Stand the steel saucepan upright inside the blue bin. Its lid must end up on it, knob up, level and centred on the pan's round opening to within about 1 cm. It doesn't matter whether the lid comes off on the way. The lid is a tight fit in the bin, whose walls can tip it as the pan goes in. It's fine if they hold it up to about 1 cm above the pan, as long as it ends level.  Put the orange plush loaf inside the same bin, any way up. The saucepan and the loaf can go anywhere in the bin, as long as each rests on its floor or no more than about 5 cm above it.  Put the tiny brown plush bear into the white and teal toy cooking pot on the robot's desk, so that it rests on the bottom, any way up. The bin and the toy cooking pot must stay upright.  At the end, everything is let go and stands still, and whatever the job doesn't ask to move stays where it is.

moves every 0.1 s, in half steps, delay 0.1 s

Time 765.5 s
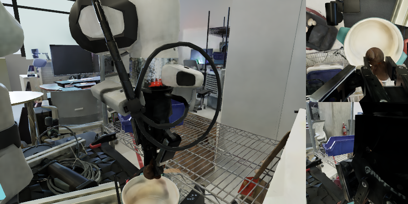C515 R499558336500600500445500583031e422407339

R504502500
R506500501
R506500501
R504498500
hold
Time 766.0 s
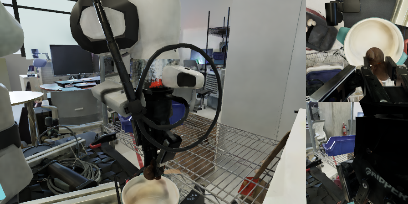C515 R499558336499600500445500583031e423407339

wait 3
R488510497
R477522490
R471544487
R465562485
R471576489
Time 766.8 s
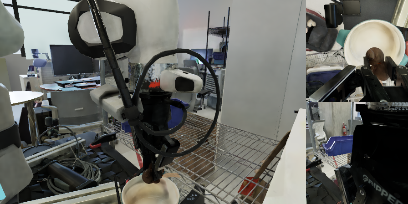C515 R497562335500600500446500584031e427408339

R479584492
R487586493
R493588493
R497576494
R501564494
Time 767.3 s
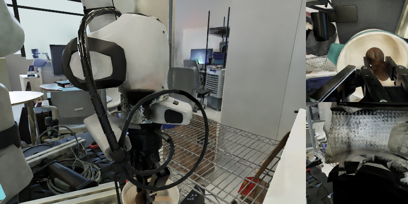C515 R494576334500600500447500585031e441412339

R504542496
R504524496
R504508496500496498514
R504500496500496498512
R502478496500496498512
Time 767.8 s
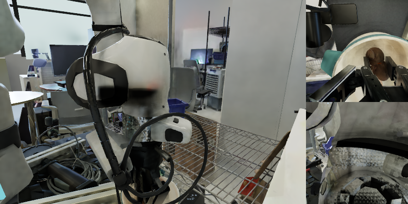C515 R495582334499600500447500585036e448415338

R500460496500496498507
R498418496
R494378497
R488356497
R482346496
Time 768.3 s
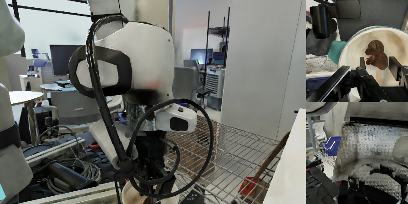C515 R498572334500600500447500585043e439412339

R474370498
R470398497
R468438497
R470468497
R472488496
